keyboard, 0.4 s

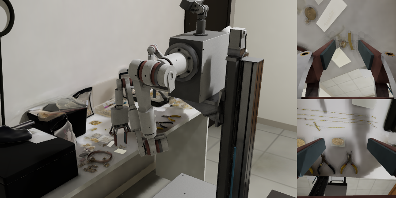R 15 765 2084, 0 100 1, 52 0 85, 76. L -144 837 1646, 0 100 -1, 90 0 44, 46. Camera 865, 0 34 94, 100 0 0

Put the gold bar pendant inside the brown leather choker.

R> z2 L> a1 f4 w1 i1
